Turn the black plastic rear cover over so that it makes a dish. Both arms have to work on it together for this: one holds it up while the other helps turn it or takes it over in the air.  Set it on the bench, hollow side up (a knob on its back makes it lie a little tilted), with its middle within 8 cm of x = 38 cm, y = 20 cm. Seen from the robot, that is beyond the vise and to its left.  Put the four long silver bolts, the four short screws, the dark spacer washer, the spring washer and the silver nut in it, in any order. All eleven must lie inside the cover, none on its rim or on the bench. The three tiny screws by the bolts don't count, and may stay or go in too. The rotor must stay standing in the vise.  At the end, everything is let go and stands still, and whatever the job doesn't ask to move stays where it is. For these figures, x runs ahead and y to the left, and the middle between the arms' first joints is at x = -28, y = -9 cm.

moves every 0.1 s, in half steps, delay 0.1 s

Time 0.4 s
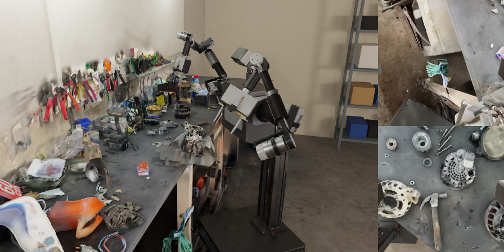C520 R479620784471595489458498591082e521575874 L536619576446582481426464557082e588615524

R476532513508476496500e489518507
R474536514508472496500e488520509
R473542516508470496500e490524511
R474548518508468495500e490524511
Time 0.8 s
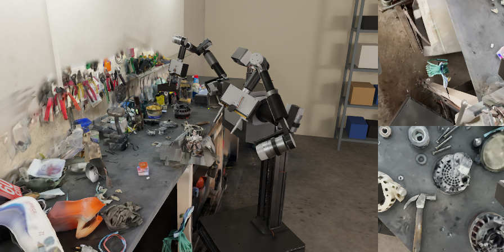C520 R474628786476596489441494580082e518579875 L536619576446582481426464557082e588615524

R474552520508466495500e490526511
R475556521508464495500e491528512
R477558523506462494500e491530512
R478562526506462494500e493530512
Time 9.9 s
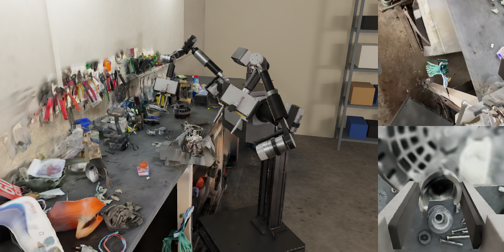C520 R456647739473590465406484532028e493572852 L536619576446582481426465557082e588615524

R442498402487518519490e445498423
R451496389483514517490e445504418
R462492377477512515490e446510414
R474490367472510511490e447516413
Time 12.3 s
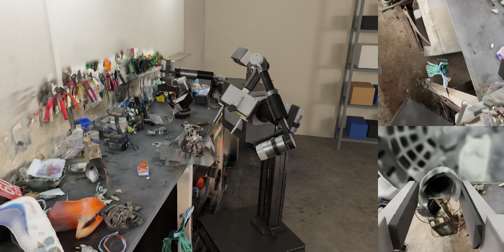C520 R476623619471518406421552534028e461606772 L536619576446582481426465557082e588615524

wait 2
L496498505504500499500e496502501
L486492516516498502500e483508505
L472482530532494501500e467516509
L460474545548490498500e451522516
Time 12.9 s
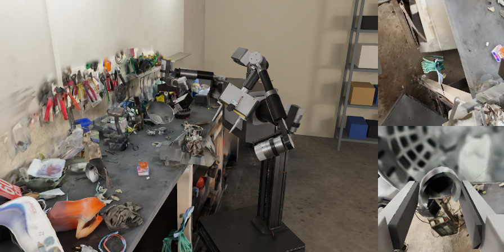C520 R476623619471518406421552534028e461606772 L534618578446583487425459552082e585616525

L449468558562488495500e441532521
L441462564574488489500e432544529
L437458562583486481500e426556535
L432456558589484471500e423566542
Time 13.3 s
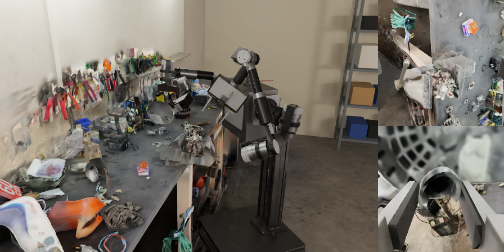C520 R476623619471518406421552534028e461606772 L522610590450584524419446521082e573624529

L428456551595484462500e422574550
L424462538596484454500e428582557
L420472526594488445500e436586560
L419484513590492439500e445586563
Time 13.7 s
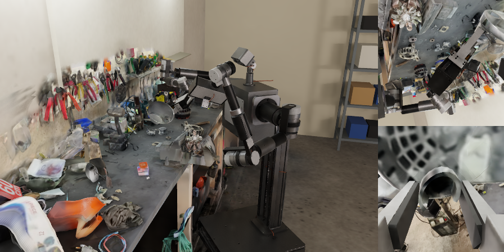C520 R476623619471518406421552534028e461606772 L507601599467562571406474478082e558639540

L418498502585496437500e455586566
L423510495578498437500e464580564
L428520493566502441500e472570558
L439526493552504451500e480556550
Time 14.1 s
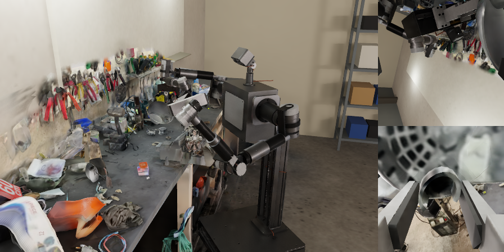C520 R476623619471518406421552534028e461606772 L490600599483521596409533477082e549655552

L453524494539504463500e486542539
L474516497523502478500e494526523
L490506498509502493500e499510508
hold
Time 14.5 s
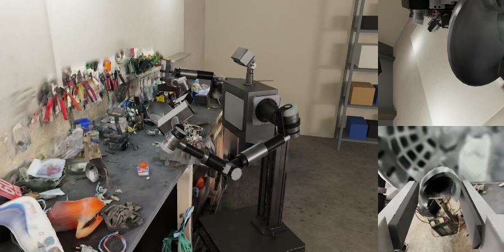C520 R476623619471518406421552534028e461606772 L482605598488500599419558490082e546663559

hold
hold
hold
L499502508500498500460
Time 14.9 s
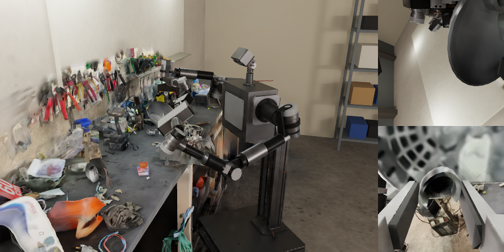C520 R476623619471518406421552534028e461606772 L482605597488499599419558491082e546664560

L496504516500498500460
L496506518500500500468
L494508517501500498480
L494506517501500498493
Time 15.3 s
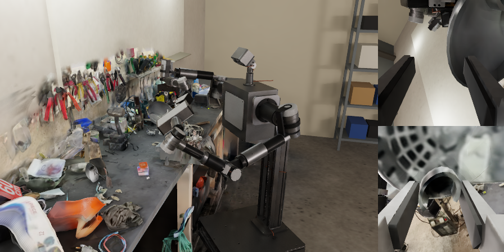C520 R476623619471518406421552534028e461606772 L481605600487499599419558490031e546665561

L495506515
L495504513
L495504513
L496502511
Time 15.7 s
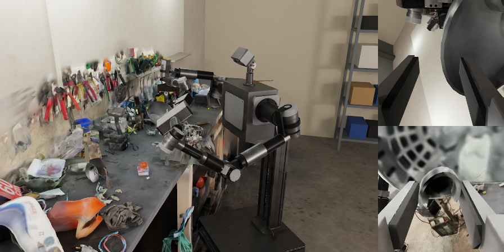C520 R476623619471518406421552534028e461606772 L480606603487499599419558490028e546666562

L498502510
L498502510
L498502510
L499500508
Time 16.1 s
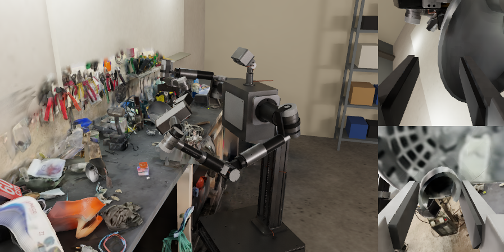C520 R476623619471518406421552534028e461606772 L480606605487499599419558490028e545667563

L499500508
L500500506
L500500506
L498500506
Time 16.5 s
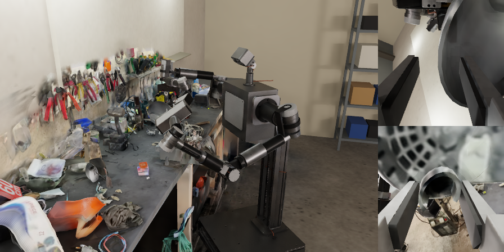C520 R476623619471518406421552534028e461606772 L479606607487499599419558490028e545667564

L498502506
L501500504
L501500504
L499500504
